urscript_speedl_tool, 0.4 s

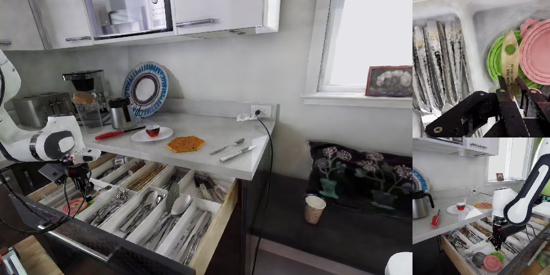R -512 513 660, -1 100 -2, -82 1 57, 15. Camera 412, -2 39 92, 100 6 0

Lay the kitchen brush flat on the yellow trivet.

speedl(in_tool([0.001, -0.001, -0.007, 0.00, 0.00, 0.00]), a=5)
rq_move(255)
